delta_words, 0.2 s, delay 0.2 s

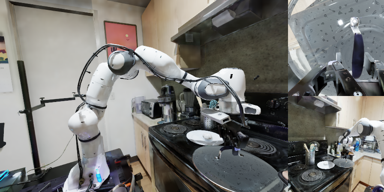R 357 306 477, -1 100 0, -5 0 100, 41. Camera 395, -1 9 100, 100 7 0

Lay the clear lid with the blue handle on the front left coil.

R left 3 down 1 away 5 tipright 1 close 41
